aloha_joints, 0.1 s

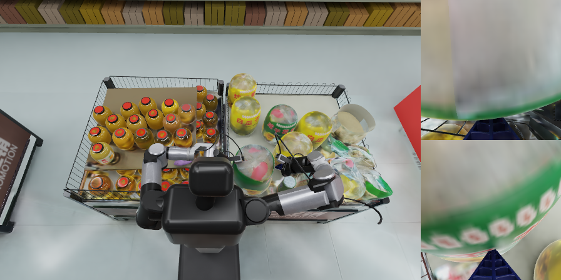R joints 65 -118 -28 -88 9 -49 -26, 318 -416 254, 26 55 -80, 92 -39 3, 0. L joints -80 28 -70 -104 66 61 77, 297 -156 247, 6 -54 -84, -99 -14 2, 0. Camera -184 -25 1480, 49 1 -87, 2 -100 0
[-1.388, 0.481, -1.228, -1.810, 1.159, 1.059, 1.342, 0.00, 1.132, -2.053, -0.485, -1.534, 0.164, -0.850, -0.457, 0.00]

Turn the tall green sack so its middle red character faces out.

[-1.397, 0.475, -1.208, -1.778, 1.161, 1.035, 1.363, 0.00, 1.114, -2.032, -0.479, -1.563, 0.196, -0.866, -0.437, 0.00]
